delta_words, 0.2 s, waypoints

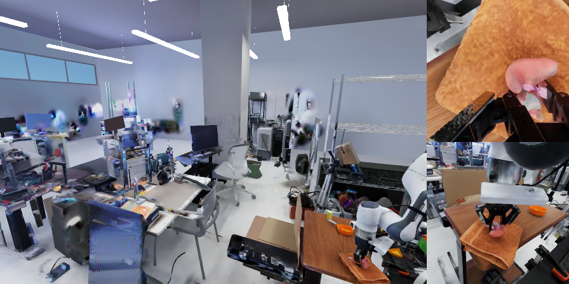R 774 855 884, 1 100 0, -81 1 -58, 33. Camera 888, 0 22 98, 100 0 0

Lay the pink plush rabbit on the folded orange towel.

R right 0 tipaway 0 open 28
